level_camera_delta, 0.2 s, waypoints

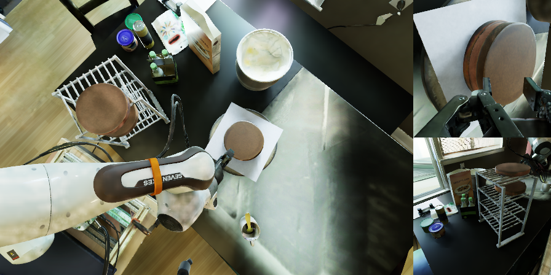R 48 738 14, 44 75 49, 51 -66 55, 44. Camera 968, -4 99 11, 100 4 0

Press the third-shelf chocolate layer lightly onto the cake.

R526499518481504517501
